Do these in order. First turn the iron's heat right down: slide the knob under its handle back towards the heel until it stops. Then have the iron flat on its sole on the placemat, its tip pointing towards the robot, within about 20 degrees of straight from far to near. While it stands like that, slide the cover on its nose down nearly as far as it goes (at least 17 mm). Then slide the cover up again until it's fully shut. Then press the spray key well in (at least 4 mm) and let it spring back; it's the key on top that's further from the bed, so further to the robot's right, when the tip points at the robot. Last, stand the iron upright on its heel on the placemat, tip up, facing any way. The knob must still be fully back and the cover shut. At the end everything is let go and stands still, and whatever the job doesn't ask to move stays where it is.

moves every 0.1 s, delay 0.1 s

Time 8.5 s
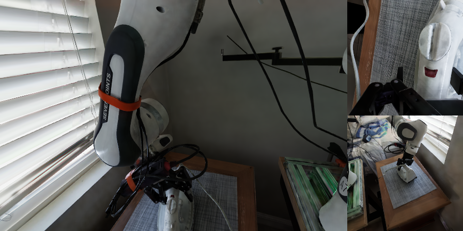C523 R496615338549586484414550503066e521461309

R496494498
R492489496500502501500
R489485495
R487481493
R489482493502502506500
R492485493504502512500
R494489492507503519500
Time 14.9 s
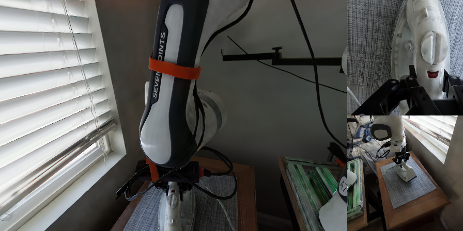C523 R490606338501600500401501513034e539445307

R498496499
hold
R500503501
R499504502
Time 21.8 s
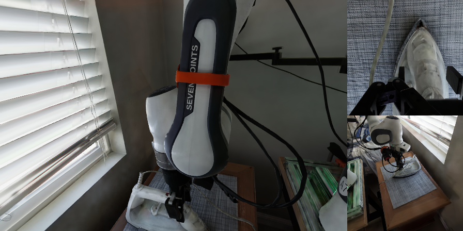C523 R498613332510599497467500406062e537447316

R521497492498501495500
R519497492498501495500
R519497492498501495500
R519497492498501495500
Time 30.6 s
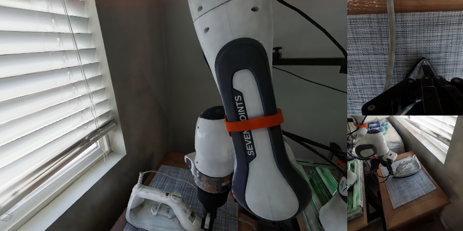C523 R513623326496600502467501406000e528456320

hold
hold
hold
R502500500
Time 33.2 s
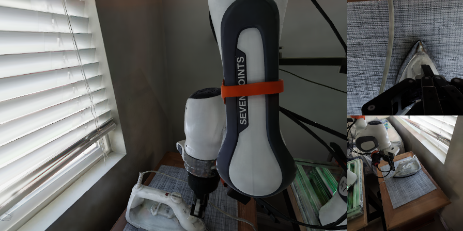C523 R508612328499600500464500407000e543444316

R496435508495498488500
R490434509496497489500
R481449512497498492500
R476466514499498494500
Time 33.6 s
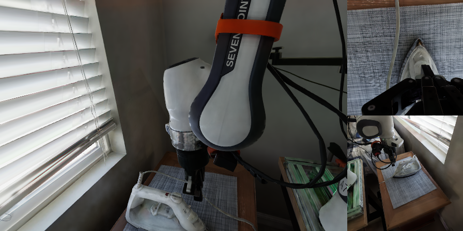C523 R505596331509599495465499406000e557436311

R478481513500498495500
R481496512500498496500
R483504511500498496500
R485508510500498496500
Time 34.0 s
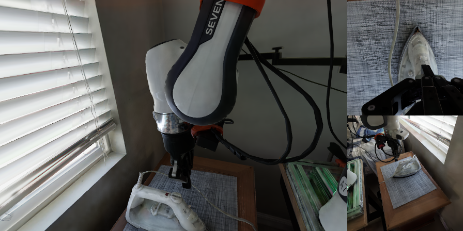C523 R498591333510599495464499407000e559435311

R486509509500498496500
R489506508500498496500
R492506506500498497500
R495507504500498497500
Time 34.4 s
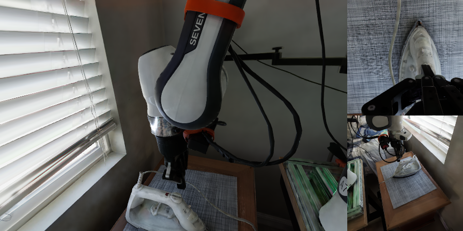C523 R495594335511599495464499407000e555437312

R496508503500498497500
R496509503500498498500
R495508504
R494506504
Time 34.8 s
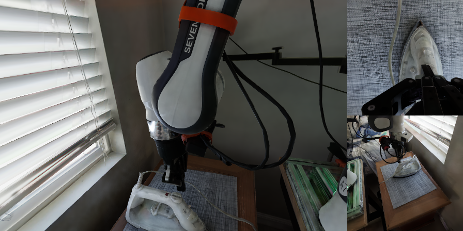C523 R496596335513599495464500407000e552438313

R494503504
R494501503
R494500503
R495500503
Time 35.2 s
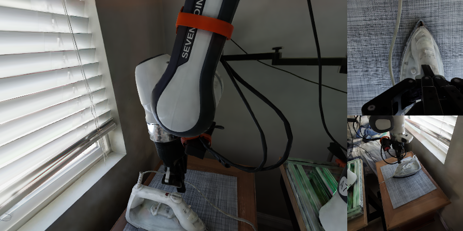C523 R496597335513599495464500407000e551439313

R495500503
R496500503
R497500502
hold
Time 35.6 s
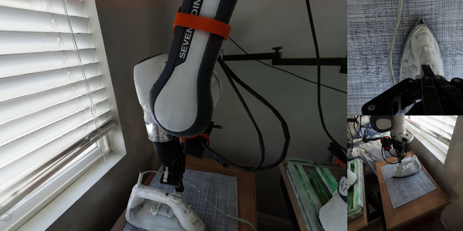C523 R494597336512599496466500406000e550439313

hold
hold
hold
hold
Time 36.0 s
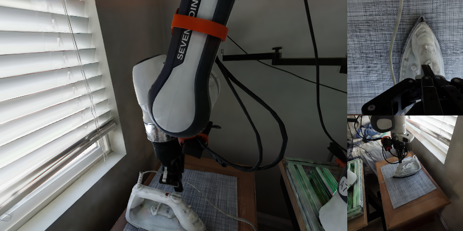C523 R494597336513599496466500406000e550439313

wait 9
R502502500
R503505499
R503508499
R503511499
R503512500
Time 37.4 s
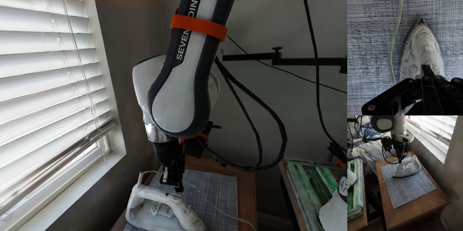C523 R495598336514599495466500406000e549439313

R502513500
R500514501
R498513501
R498512501
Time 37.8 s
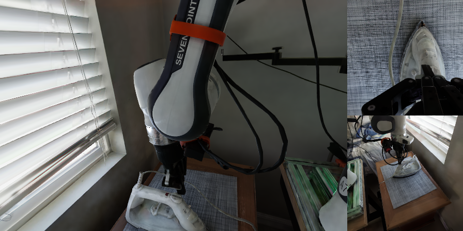C523 R496599336515599495465500406000e548440313

R498511501
R497510501
R497510501
R498509501
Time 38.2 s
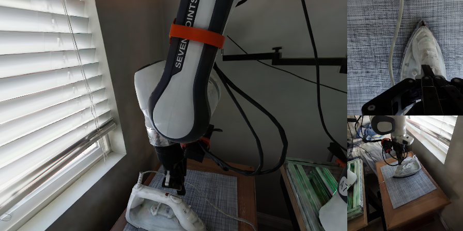C523 R495601336514599495466500406000e547441313

R498506500
R499504500
R499504500
R499504500
R499504500
R499504500
R499504500
R499504500
R499504500
R499504500
R499504500
R499488505500499501540
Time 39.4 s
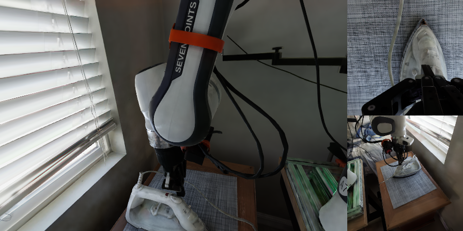C523 R495601336514599495466500406000e547441313

R499472509501499502540
R496470504501499504540
R495471498502499505540
R497481491502499506540
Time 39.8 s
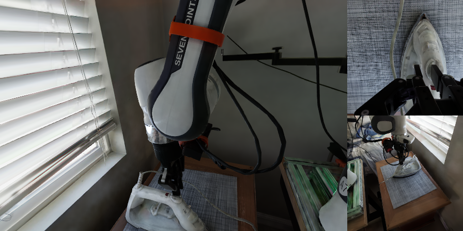C523 R492597337510599496466500406029e549440313

R498490486503499507540
R500504488503500506532
R502514490502500505523
R502523494502501503514
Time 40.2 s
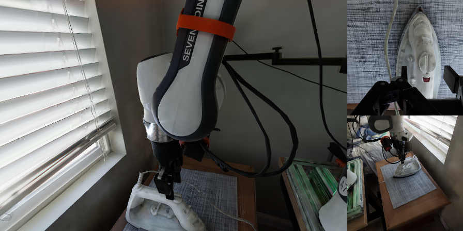C523 R491598335504600498468500405064e549440312

R501527496501502502506
R500526498
R500522499500501501500
R498517501
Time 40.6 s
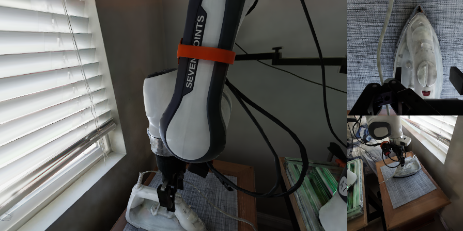C523 R492606333502600499467500406070e543443313

R496512502500500502500
R495509503
R495507502
R496507501
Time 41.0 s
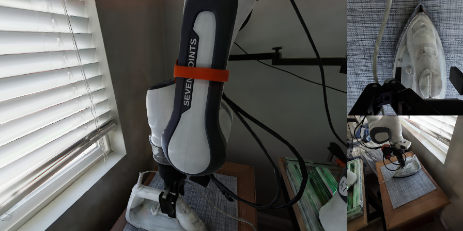C523 R492610334502600500467500406070e538446315

R496507501
R496505501
R497502501
R497500501
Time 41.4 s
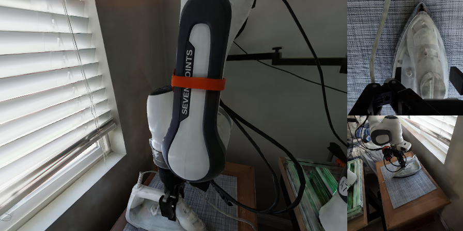C523 R491613334502600500467500406070e536448315

R497498501
R497496501
R497496501
R497496501
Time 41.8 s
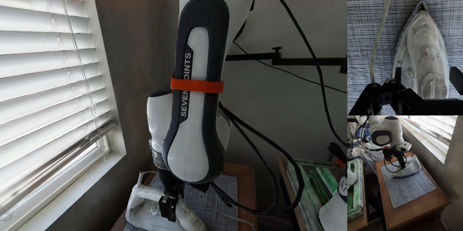C523 R491613334501600500467500406070e535448316

R498496500
R499497500
R500497499
R501497499
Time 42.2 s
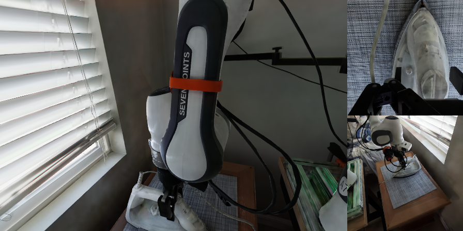C523 R490613334501600500467500406070e535448316

R501497499
R501497499
R502498499
R503499499
R503500499
R504500499
R503500499
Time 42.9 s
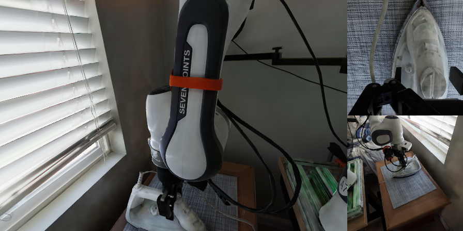C523 R490613334500600500467500406070e536448316

R502499499
hold
hold
hold
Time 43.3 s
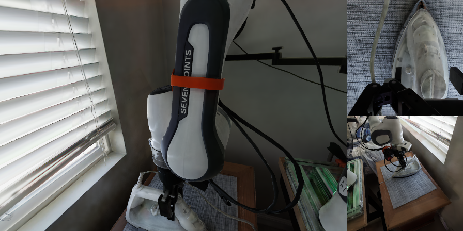C523 R491612334500600500467500406070e536448316

hold
hold
R500501500500500500460
R500501500501500500460
R500501500501500500460
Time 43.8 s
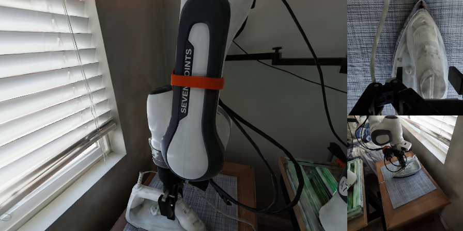C523 R491612334500600499467500406058e536448316

R500501500501500500460
R500500500501500500460
R500500501501500500461
R500500501500500500465
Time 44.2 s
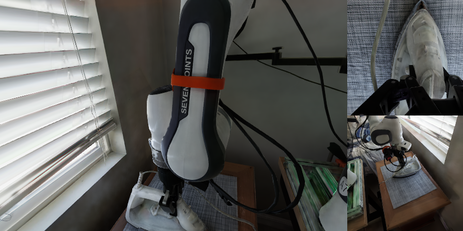C523 R491612334501600500467500406035e536448316

R500500501500501500465
R500501501500501501465
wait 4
R500491500499501498490
R501482499498502495490
R502472494497505492490
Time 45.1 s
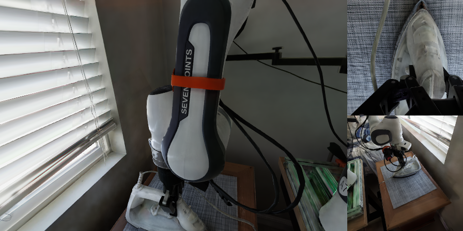C523 R491612333502600499466500406035e537447315

R501463489496508489490
R497460482495513489490
R493459478495517489490
R492463475494520491490
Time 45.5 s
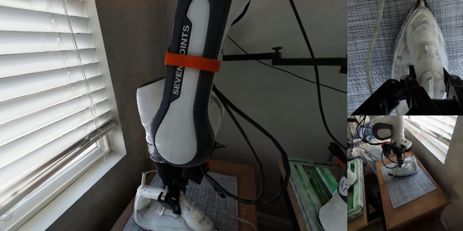C523 R494606330514599493455500411035e542444313

R492467475494522492490
R491471474494524493490
R490474474493524493490
R490476473493524494490
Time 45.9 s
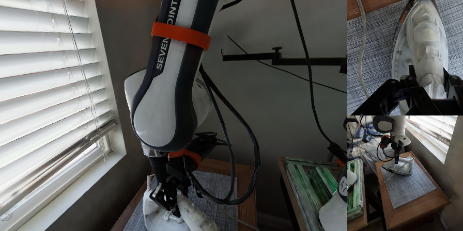C523 R495601323520597484434501425035e545441311

R489478472492524494490
R489478471492525495490
R489479470491525495490
R489479470491525496490
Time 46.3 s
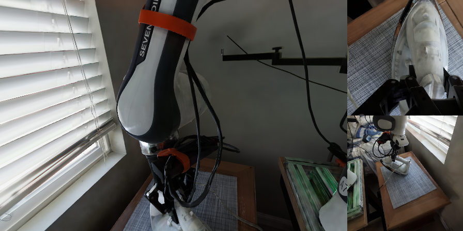C523 R495599316520594472417501444035e546441311

R489478471490525496490
R489478472490525497490
R490477473489524498490
R491477474488524498490
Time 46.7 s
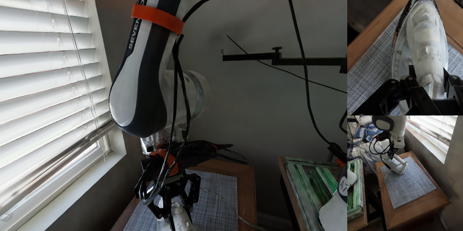C523 R494597309515591461406501467035e546441310

R493477475487524499490
R493477478485524499490
R493477480484523500490
R493478487483519500490
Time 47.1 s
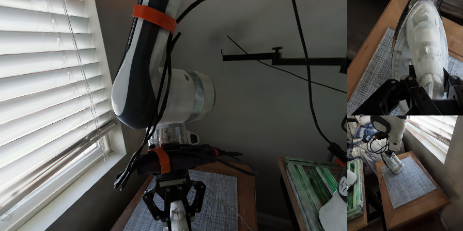C523 R494596304506585448400502492035e547440312

R492480494481514502490
R491485502480508503490
R490491510479504504490
R488497516478502504490
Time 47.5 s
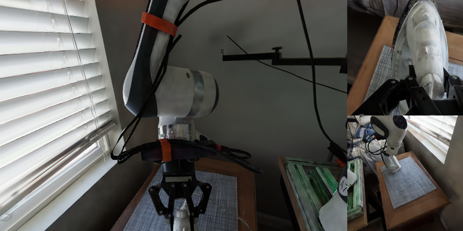C523 R496594304500577436400502504035e546442316

R486502519477501504490
R485503520477500503490
R485504522477500503490
R486505525478499503490
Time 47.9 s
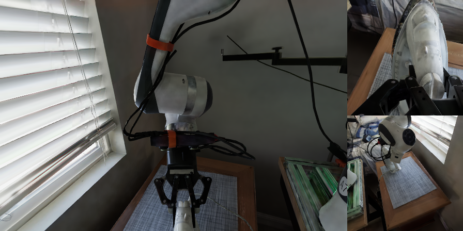C523 R496594309496562421400502506035e541447325

R488506527477498503490
R490506530476497503490
R492505532475497502490
R493506534473497502490
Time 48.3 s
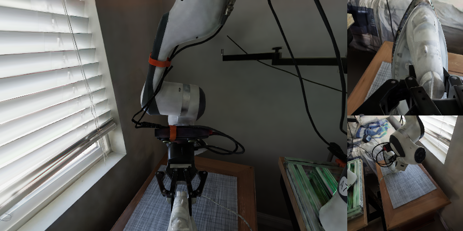C523 R495593316494543410400501507035e534458336

R495507535472496502490
R496509536471496503490
R497510536470496503490
R497510533472496502490
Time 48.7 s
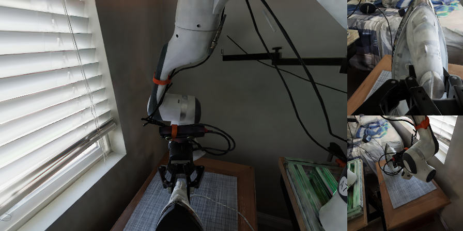C523 R495594325493519402400501507035e530474349

R497509530474496502490
R497507521481496502490
R497505518484496502490
R497503515486496501490
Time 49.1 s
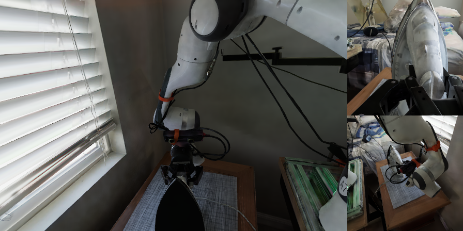C523 R495597332492499400400500508035e530491359

R496502514487496501490
R497501512488496500490
R498500512488496500490
R499500512488496500490
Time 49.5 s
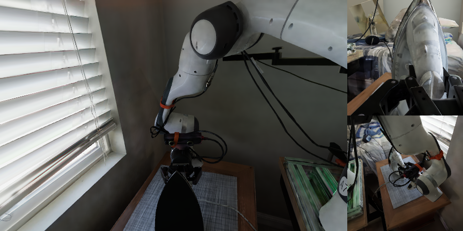C523 R494598335493490401400500507035e531500363

R499499512488497500490
R500499511489497500490
R500500510492497500490
R501500509495497500490
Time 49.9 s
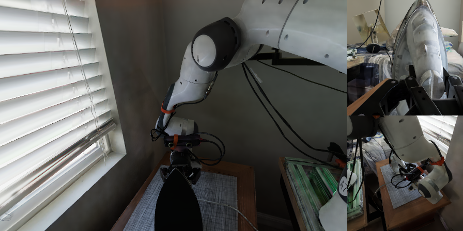C523 R494598337494482402400500506035e532506365

R501500507496497500490
R501500506497497499490
R501501506498497499490
R502501505498497499490
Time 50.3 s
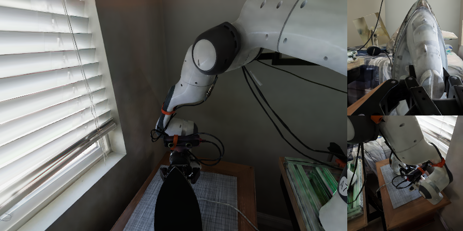C523 R493598338494481402400500506035e532508365

R502501505498498500490
R502501504
R502501502
R502501501
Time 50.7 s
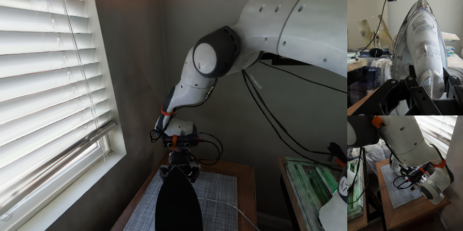C523 R494598339496479402400499504035e533510366

hold
hold
hold
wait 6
R501501499501500499535
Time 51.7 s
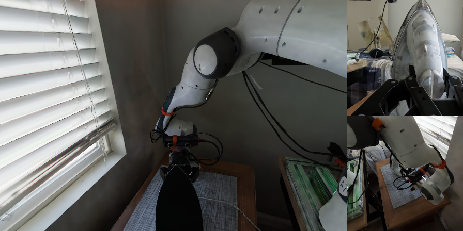C523 R494598339496478402400499504035e533511366

R501500499501500499535
R501500499501500499535
R499499498500501500527
R498495506500501501518
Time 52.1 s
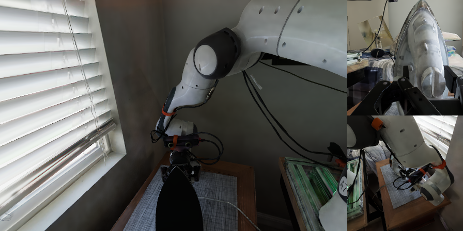C523 R495598339496479402400501503060e533511366

R498491514500501501510
R498483527
R499474539
R499461541
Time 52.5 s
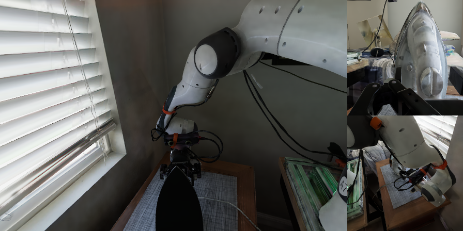C523 R495596344496480402400501504070e534510367

R500452539
R500455528
R500460518
R500474508
